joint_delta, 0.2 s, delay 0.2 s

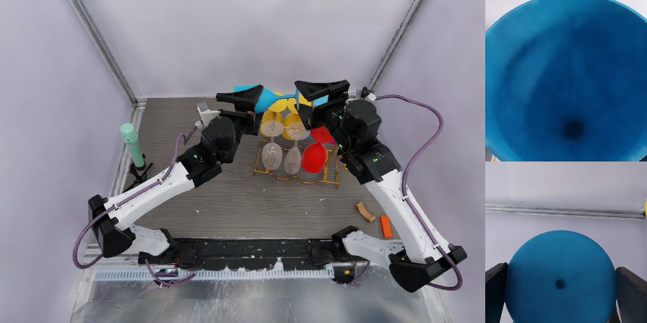R joints 26 61 76 -19 7 84, 321 -133 463, 94 33 -6, -2 -13 -99, 75. L joints -55 79 76 3 -37 -95, 322 -18 443, 95 -31 0, 3 8 100, 87. Camera -162 11 973, 49 2 -87, -1 -100 -3

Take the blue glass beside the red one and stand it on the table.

R500500500500500500486 L501500499507503504500
